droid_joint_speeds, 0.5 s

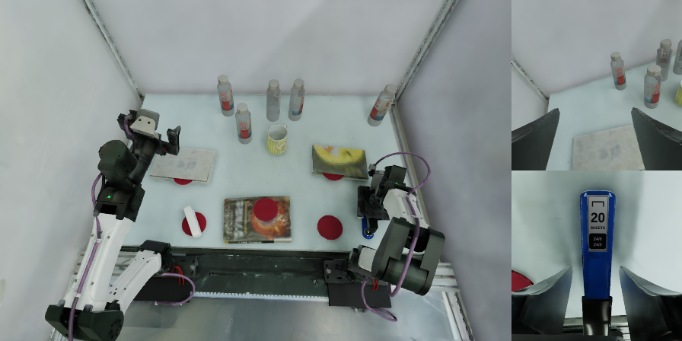R joints -20 72 33 -35 -5 -14, 190 -371 23, 29 -3 -96, -9 -100 0, 57. L joints -7 44 49 -4 5 14, 307 270 363, 98 -19 4, -18 -96 -23, 87. Camera -175 -24 950, 50 5 -86, 4 -100 -3

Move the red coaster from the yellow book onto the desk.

[0.16, -0.49, 0.18, -0.42, 0.08, -0.20, 0.44, 0.00, 0.00, 0.00, 0.00, 0.00, 0.00, 0.00]
